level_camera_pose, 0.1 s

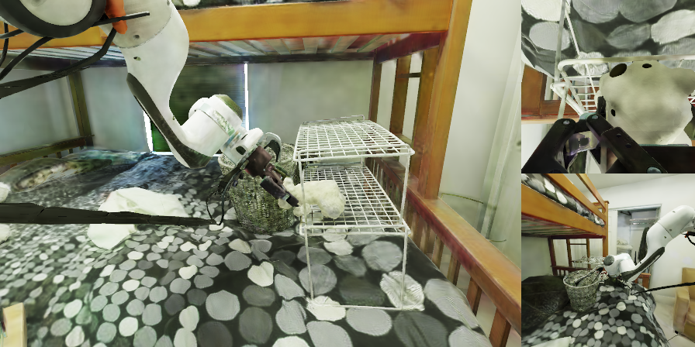R 88 292 714, 73 67 -17, 23 -1 97, 68. Camera 505, 0 30 95, 100 1 0
R522573428573567483523499597068

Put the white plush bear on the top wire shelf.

R522571427575564483522500598028
